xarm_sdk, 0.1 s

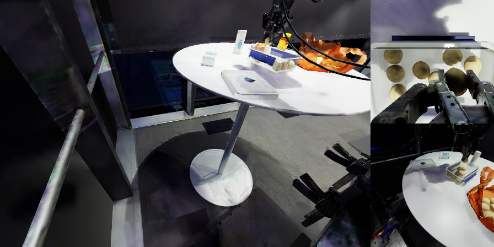R 728 -214 112, 1 4 -100, 98 -19 1, 33. Camera 300 522 226, 63 -44 -64, -54 -84 4
arm.set_servo_cartesian([728.3, -214.3, 111.6, 179.7, -2.2, 78.8])
arm.set_gripper_position(320)

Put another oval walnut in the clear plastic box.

arm.set_servo_cartesian([722.7, -220.1, 86.8, 180.1, 0.1, 78.8])
arm.set_gripper_position(1)
